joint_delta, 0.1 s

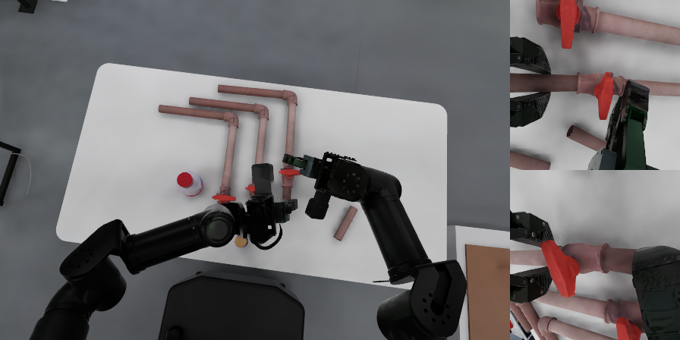R joints -70 -26 84 -45 66 -44 6, 605 -120 28, 33 46 -82, -3 88 48, 25. L joints -53 13 -75 -80 123 13 60, 467 -123 37, 30 -32 -90, 11 -92 36, 25. Camera 358 -42 964, 20 3 -98, 14 -99 0

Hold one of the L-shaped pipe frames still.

R500501502503502499498475 L522511478463432454485475
